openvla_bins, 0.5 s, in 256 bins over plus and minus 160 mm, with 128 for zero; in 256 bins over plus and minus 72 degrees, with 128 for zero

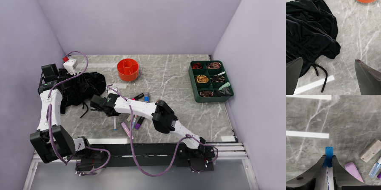R -170 99 957, -7 -1 100, 99 -9 7, 12. L -344 -66 886, 31 -33 89, 94 21 -25, 86. Camera 956, 2 -50 -86

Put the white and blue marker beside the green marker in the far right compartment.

217 82 123 142 142 151 0 128 128 128 128 128 128 255
